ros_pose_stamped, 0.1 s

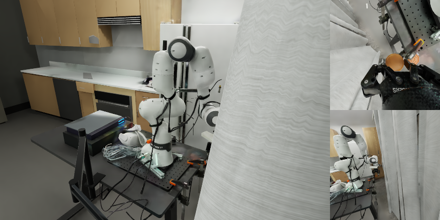R 274 111 49, -14 -21 -97, -89 45 3, 67. Camera 557 -842 750, -50 78 -37, 84 54 0
pose: {position: {x: 0.2738, y: 0.1105, z: 0.0493}, orientation: {x: 0.521, y: -0.844, z: 0.053, w: 0.118}}
gripper: {position: 0.0672}

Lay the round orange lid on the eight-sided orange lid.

pose: {position: {x: 0.2333, y: 0.1909, z: 0.0529}, orientation: {x: 0.647, y: -0.745, z: 0.101, w: 0.125}}
gripper: {position: 0.0268}
